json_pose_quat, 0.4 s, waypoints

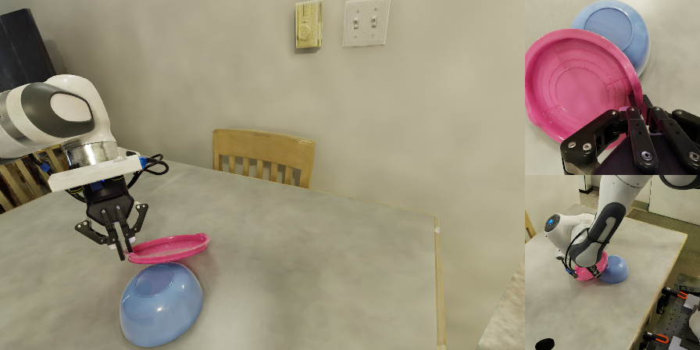R 476 -14 79, -23 -37 -90, -85 52 1, 12. Camera 280 -467 435, 76 46 -46, 49 -87 -7
{"arm": {"position": [0.476, -0.014, 0.079], "rotation": [0.196, 0.477, -0.850, 0.106], "gripper": 0.012}}

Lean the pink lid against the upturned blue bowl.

{"arm": {"position": [0.483, -0.013, 0.072], "rotation": [0.194, 0.486, -0.846, 0.098], "gripper": 0.000}}
